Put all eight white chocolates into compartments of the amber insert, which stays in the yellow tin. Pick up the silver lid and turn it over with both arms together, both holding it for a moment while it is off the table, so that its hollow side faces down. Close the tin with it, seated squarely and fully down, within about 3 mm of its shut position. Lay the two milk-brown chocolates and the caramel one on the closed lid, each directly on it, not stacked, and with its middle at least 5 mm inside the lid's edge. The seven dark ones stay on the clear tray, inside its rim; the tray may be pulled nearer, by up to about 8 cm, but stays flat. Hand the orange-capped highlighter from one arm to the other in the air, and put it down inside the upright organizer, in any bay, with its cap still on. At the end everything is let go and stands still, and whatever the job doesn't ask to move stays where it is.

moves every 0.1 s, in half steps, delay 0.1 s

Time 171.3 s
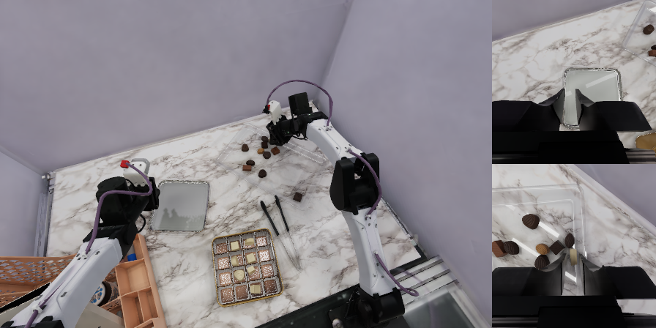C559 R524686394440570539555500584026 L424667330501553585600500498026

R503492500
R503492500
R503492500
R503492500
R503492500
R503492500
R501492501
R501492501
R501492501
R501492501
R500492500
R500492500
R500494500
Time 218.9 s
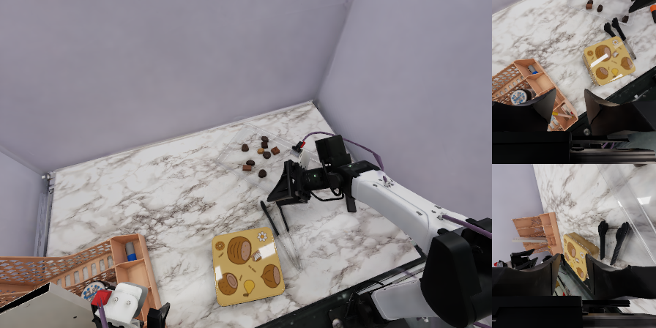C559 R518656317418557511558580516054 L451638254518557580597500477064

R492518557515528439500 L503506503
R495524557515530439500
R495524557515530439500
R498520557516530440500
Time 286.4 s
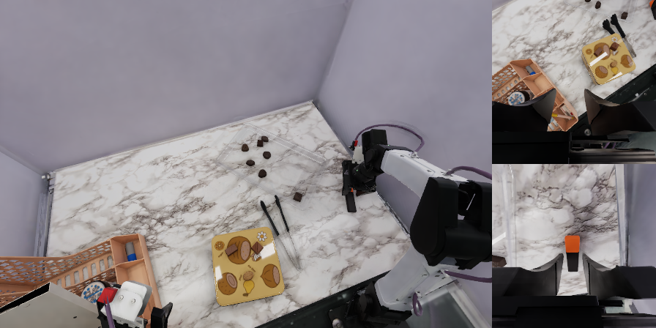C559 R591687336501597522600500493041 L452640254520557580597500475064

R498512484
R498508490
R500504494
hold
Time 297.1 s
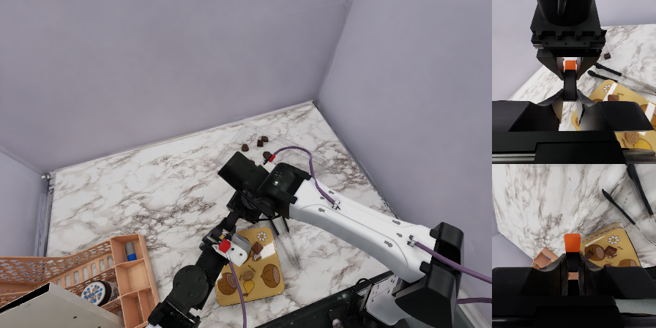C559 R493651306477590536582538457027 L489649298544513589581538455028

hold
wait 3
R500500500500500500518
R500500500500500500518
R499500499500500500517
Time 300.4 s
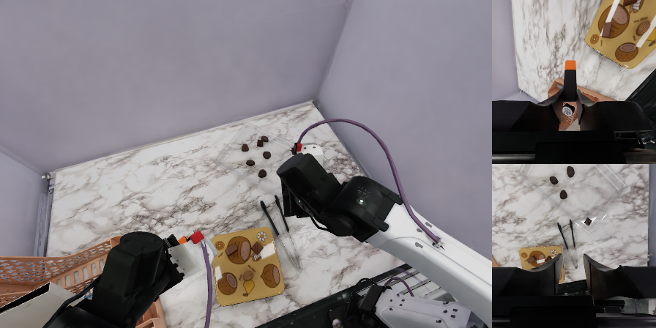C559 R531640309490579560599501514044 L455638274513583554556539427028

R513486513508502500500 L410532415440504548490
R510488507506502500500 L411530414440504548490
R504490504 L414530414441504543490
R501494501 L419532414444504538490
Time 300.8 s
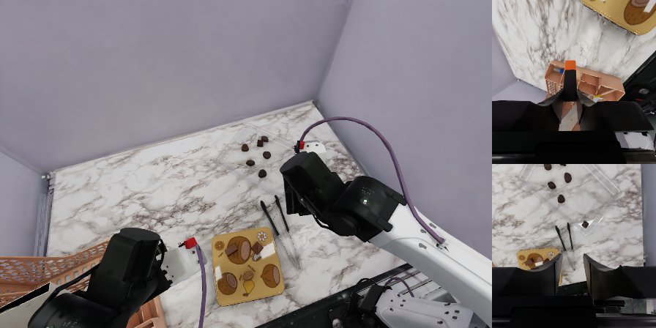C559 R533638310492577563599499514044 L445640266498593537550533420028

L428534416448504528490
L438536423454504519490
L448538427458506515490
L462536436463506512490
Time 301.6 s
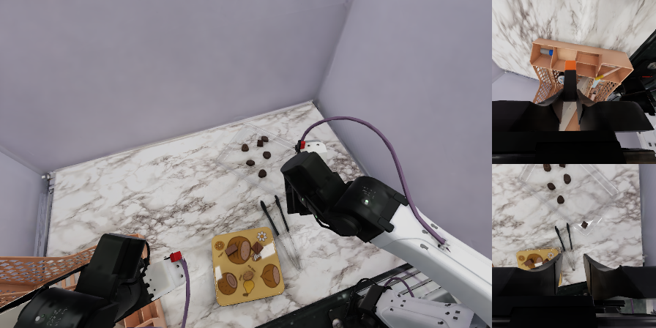C559 R533638311492577563599499514044 L433644257488597520547524415028

L479532441469504503490
L482532441469506503490
L484534439469506500490
L486528445470506502490
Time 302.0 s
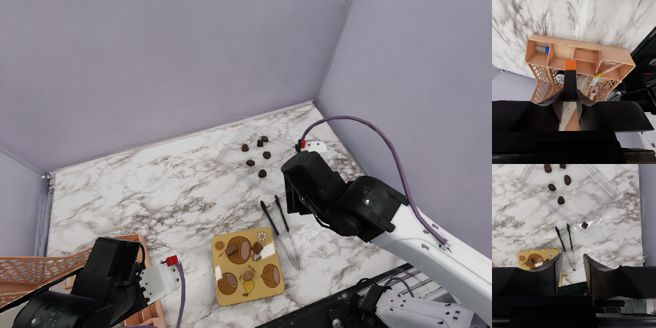C559 R533638311492577564599500514044 L431646255487598518547522414028

R500504497 L488526449472504500490
R500504497 L492522453473504502490
R500504497 L492522453473504502490
R500504497 L492522453473504502490
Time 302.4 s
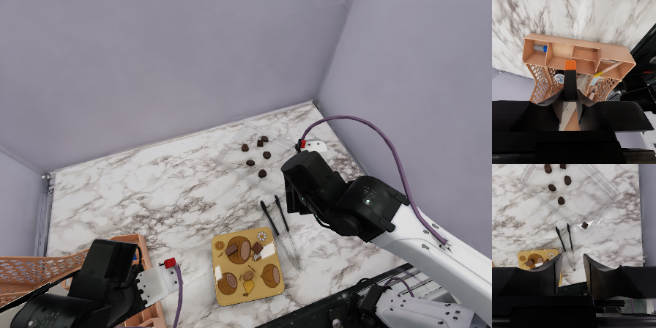C559 R533638311492577564599500514044 L431646254488598517546521414028

R500504497 L492522453473504502490
L494520458476504502490
L495514468480502503490
L498508479487502502490
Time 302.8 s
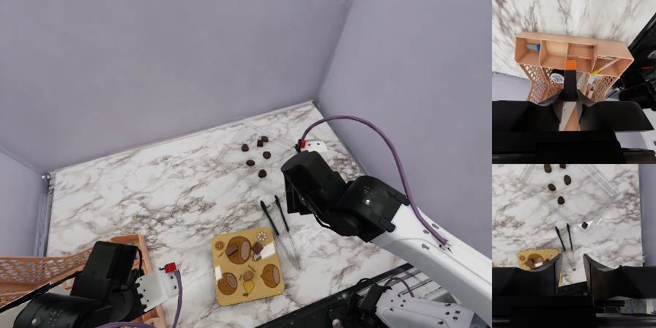C559 R533638311492577564599499514044 L430648251488599511545515412028

L500504489493500502490
L500504497
L500504500
hold
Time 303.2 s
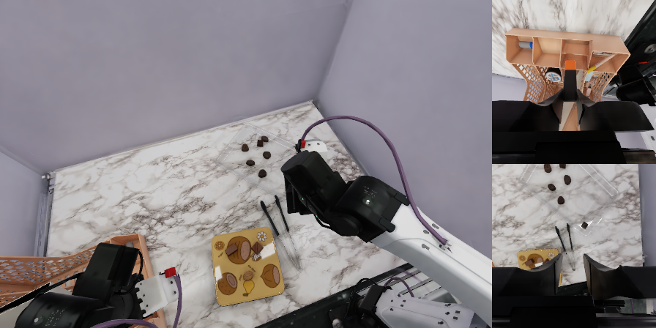C559 R533638311492577564599499514044 L430649248487599507545512411028

hold
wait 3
L499518504499500499490
L496536507494500497490
L496550510493500496490
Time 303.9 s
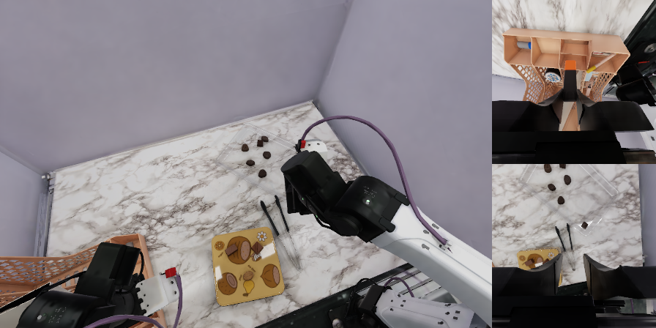C559 R533638311492577564599499514044 L430650248487599505545510411028

L495556514494500494490
L496552518497502492490
L497548520498502493490
L500532520500502494490
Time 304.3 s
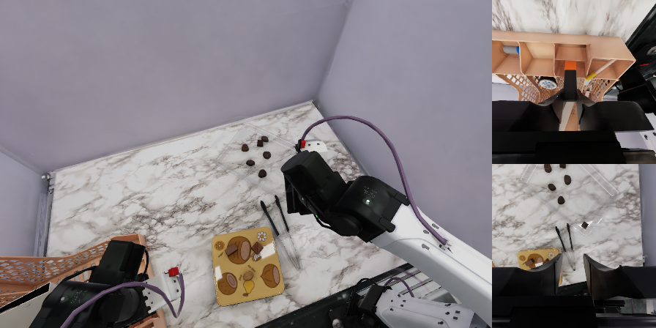C559 R533638311492577564599500514044 L429659248488599498545504411028

L500530520500502494490
L500526517500502494490
L499526513500502494490
L499518510
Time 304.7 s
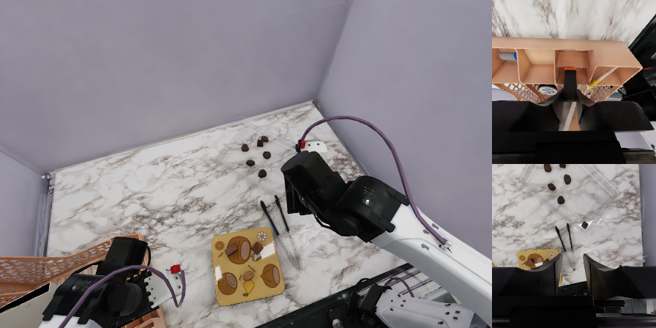C559 R533638311492577563599500514044 L428663249490599496545501411028

L500516511
L500514511501500496490
L500518508
L500520506
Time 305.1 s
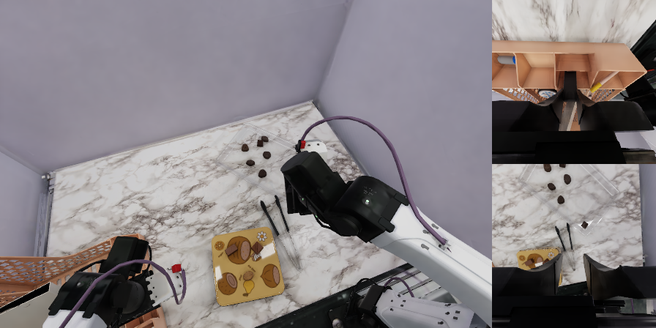C559 R533638311492577563599499514044 L428666250491599496545500411028

L500520506
L500514506
L500508508
L502504507
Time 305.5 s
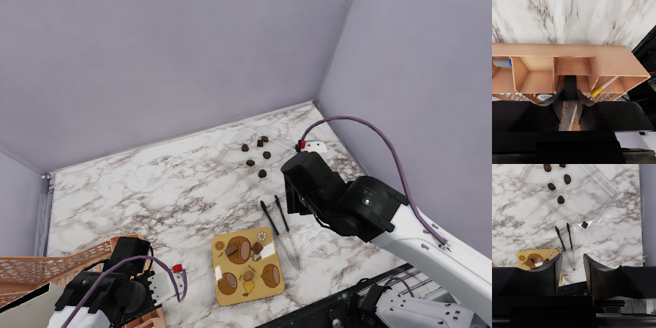C559 R533638311492577563599499514044 L428668250491599495545499411028

L500502506
L501502504
L500502503
hold
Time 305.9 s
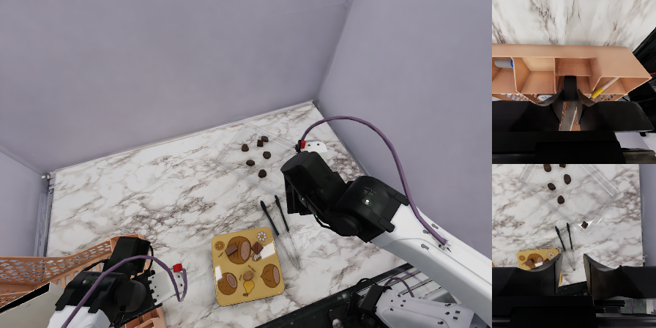C559 R533638311492577563599499514044 L428669251492600496545500411028

L499500501500502497514
L500500500499502499510
L501500501500502500509
hold
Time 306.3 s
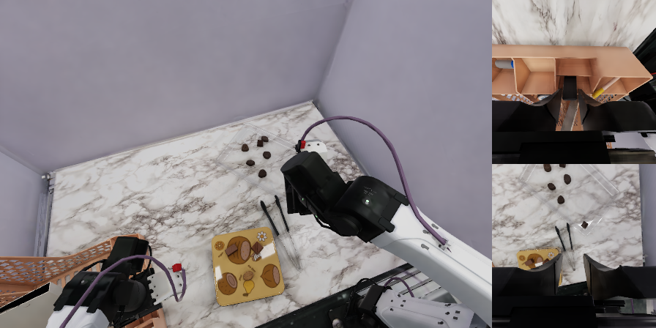C559 R533638311492577563599499514044 L428669251493600496545499411038

hold
hold
L501482501
L500464500
L504448501501500499500
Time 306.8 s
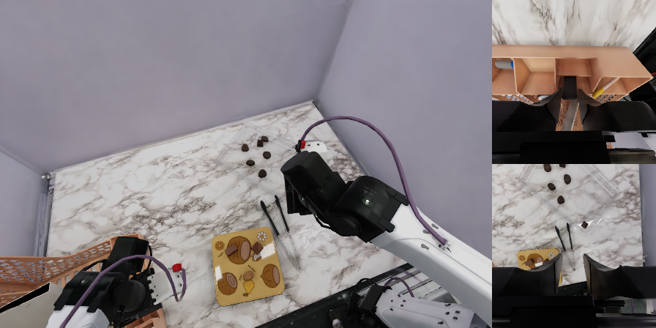C559 R533638311492577563599499514044 L428669251492600495545499410038

L509434506
L523430514506500494500
L536434515506500491500
L550442518505498486500
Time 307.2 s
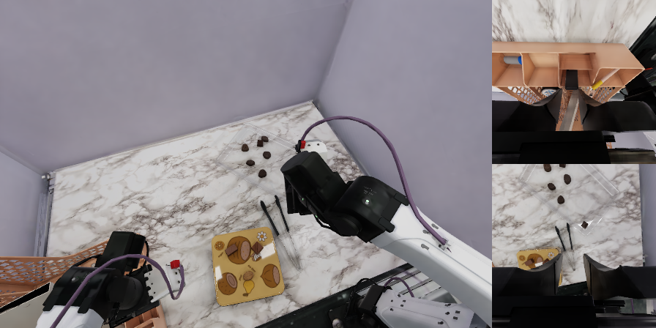C559 R533638311492577563599499514044 L429662252493600497544500410038

L555452518507496484500
L553462515504494484500
L540472508503494489500
L534476508503494489500
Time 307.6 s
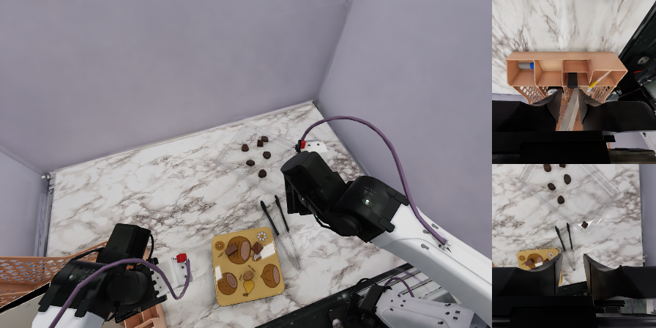C559 R533638311492577563599499514044 L436656256500600500543500409038

L530476509504494490500
L530476512504496490500
L531476514506496491500
L528476511504496493500
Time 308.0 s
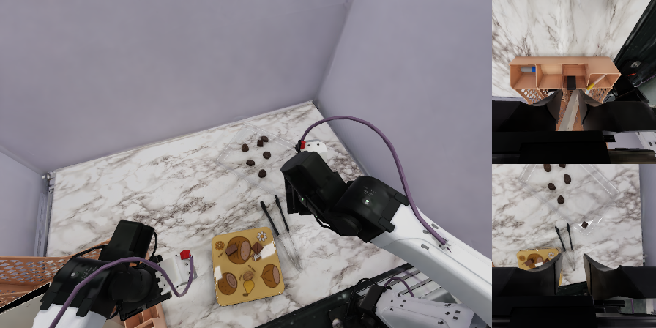C559 R533638311492577563599499514044 L439655257503600501543499410038

L526478511504496493500
L526476511504496493500
L524478512504496493500
L520480508504496493500
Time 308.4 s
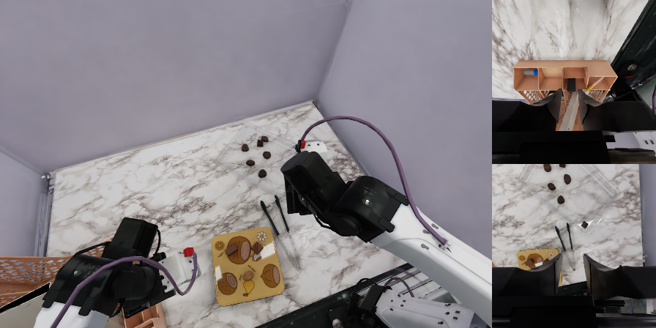C559 R533638311492577563599499514044 L442654258506600502543499410038

L516482507504496496500
L510484504503496497500
L510484504
L510484504
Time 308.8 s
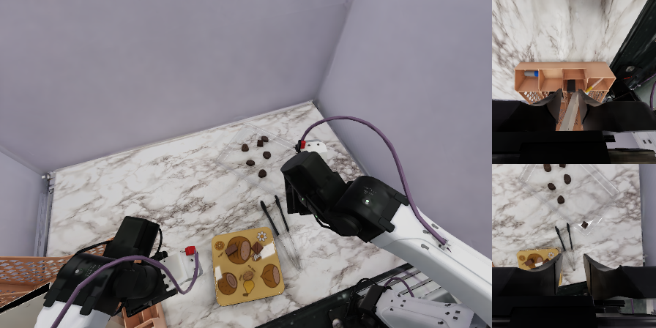C559 R533638311492577563599499514044 L443653258507600502543499410038

L509484506
L507486504
L504492501
hold
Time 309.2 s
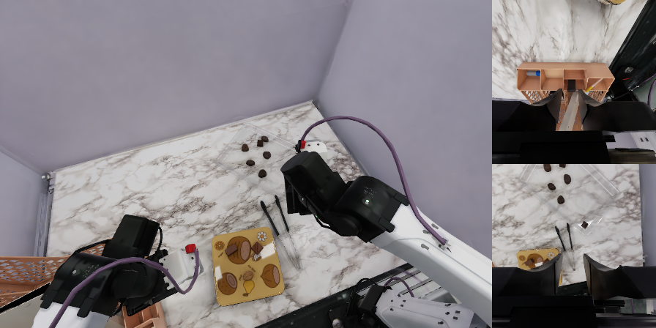C559 R533638311492577563599499514044 L444651259508600504544500410038

hold
hold
hold
hold
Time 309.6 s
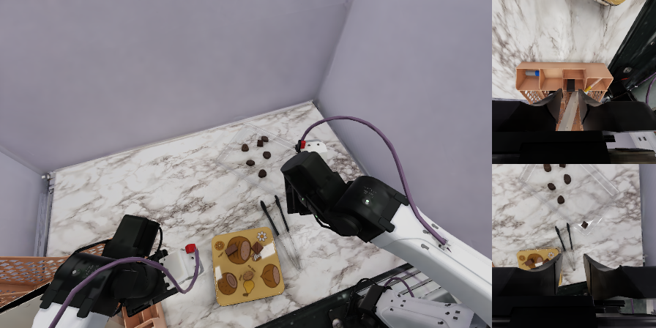C559 R533638311492577563599499514044 L444651259508600503545499411038

hold
hold
hold
hold
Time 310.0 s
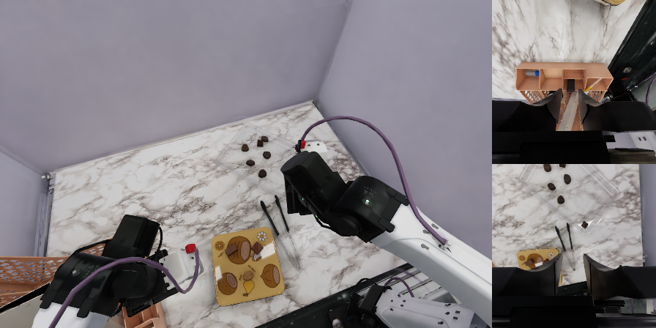C559 R533638311492577563599499514044 L444651259508600503545499411038

hold
hold
hold
hold
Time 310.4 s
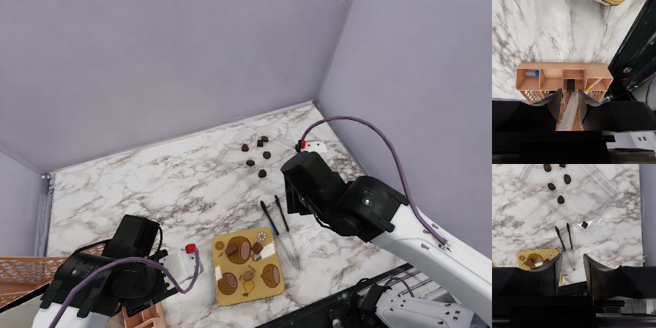C559 R533638311492577563599499514044 L444651259508600503545499411038

hold
hold
hold
hold
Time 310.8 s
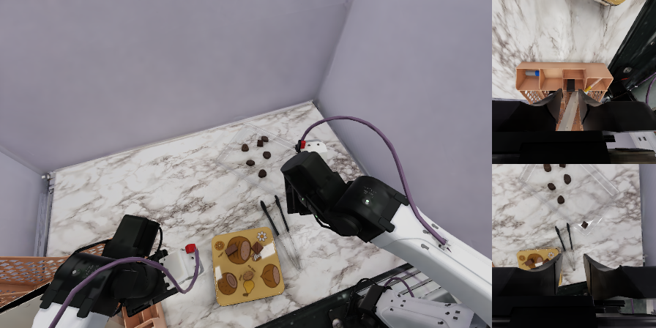C559 R533638311492577563599499514044 L444651259508600503545499411038

done
